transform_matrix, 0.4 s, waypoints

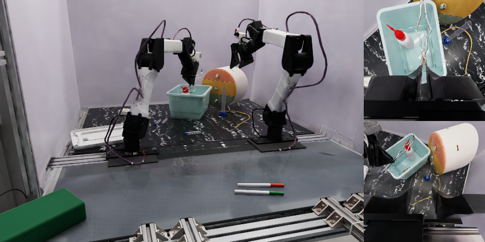R 323 -246 300, 82 31 -49, 35 -94 -1, 58. L 411 -37 204, 57 -46 -69, -63 -78 0, 13. Camera -997 335 456, 93 -21 -31, -22 -98 0
right matrix: 0.462 0.349 0.815 0.323 0.161 -0.937 0.310 -0.246 0.872 -0.012 -0.489 0.300; gripper: 0.058
left matrix: 0.537 -0.625 0.566 0.411 -0.429 -0.780 -0.455 -0.037 0.726 0.002 -0.687 0.204; gripper: 0.013

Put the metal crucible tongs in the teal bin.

right matrix: 0.462 0.351 0.815 0.324 0.164 -0.936 0.310 -0.246 0.872 -0.009 -0.490 0.299
left matrix: 0.498 -0.602 0.624 0.430 -0.373 -0.798 -0.473 -0.035 0.783 0.003 -0.622 0.232; gripper: 0.000
